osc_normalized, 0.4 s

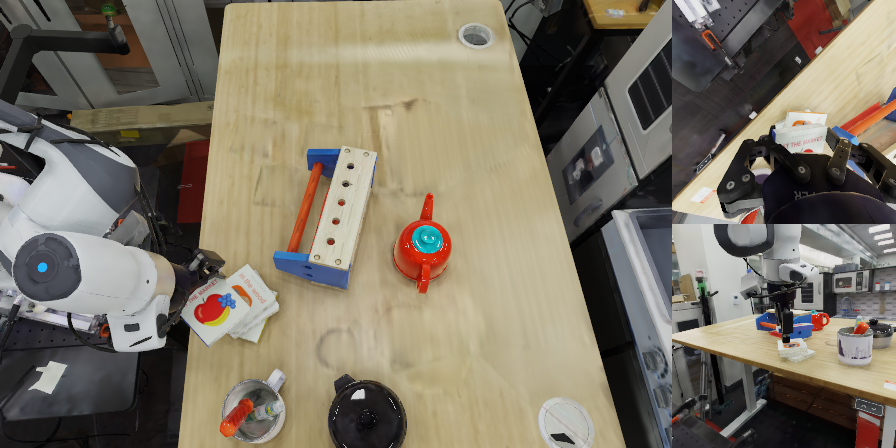R 382 -135 89, 21 22 -95, 68 67 30, 86. Camera 588 -392 848, 3 45 -89, 100 -6 1

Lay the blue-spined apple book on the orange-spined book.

[0.005, -0.002, -0.003, 0.000, 0.000, 0.000, -0.04]
